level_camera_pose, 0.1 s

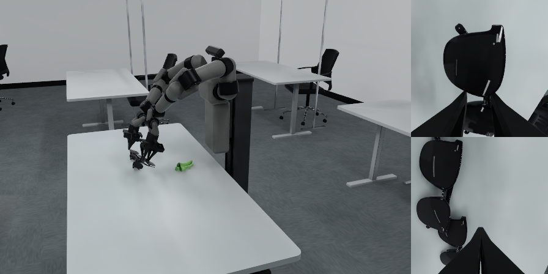R -424 745 1869, -28 95 -11, -91 -30 -30, 0. L -299 722 1662, -31 93 -19, -76 -37 -53, 27. Base. Camera 840, 0 34 94, 100 0 0
R394686717472595489409470470000 L425681665469593481424463447027 B500500500

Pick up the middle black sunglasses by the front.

R394686718471595491408470473040 L425680665468593481423463447023
